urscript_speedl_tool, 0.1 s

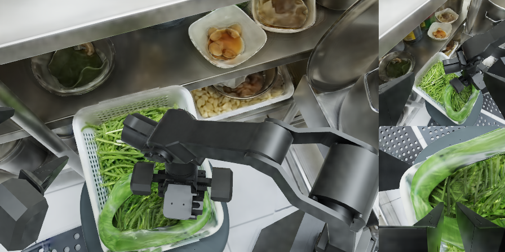R -18 736 131, 0 97 -26, -100 2 9, 14. L -177 374 131, 48 65 59, 77 1 -64, 85. Camera 718, -1 93 36, 100 1 0

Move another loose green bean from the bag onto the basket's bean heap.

speedl(in_tool([-0.002, 0.003, -0.003, 0.00, 0.00, 0.00]), a=5) # right
rq_move(212) # right
speedl(in_tool([0.000, 0.000, 0.000, 0.00, 0.00, 0.00]), a=5) # left
rq_move(3) # left
